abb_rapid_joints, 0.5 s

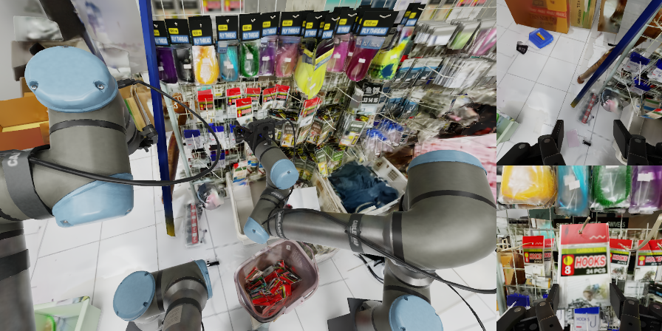R joints -23 -110 -104 28 50 4, 548 125 806, 90 43 -7, 43 -90 0, 64. L joints -70 -44 -100 -95 100 -20, 251 384 904, 44 33 -83, 66 -75 5, 64. Camera -83 75 1274, 66 3 -75, 8 -100 2
T_ROB_R: MoveAbsJ [-22.7,-110.0,-104.4,27.8,49.6,4.2], vmax, fine, tool0;
T_ROB_R: g_MoveTo 64.3;
T_ROB_L: MoveAbsJ [-69.9,-44.0,-100.1,-94.9,99.9,-20.1], vmax, fine, tool0;
T_ROB_L: g_MoveTo 63.7;

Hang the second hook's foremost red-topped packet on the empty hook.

T_ROB_R: MoveAbsJ [-23.8,-102.0,-109.2,19.5,56.9,6.4], vmax, fine, tool0;
T_ROB_R: g_MoveTo 54.4;
T_ROB_L: g_MoveTo 64.4;
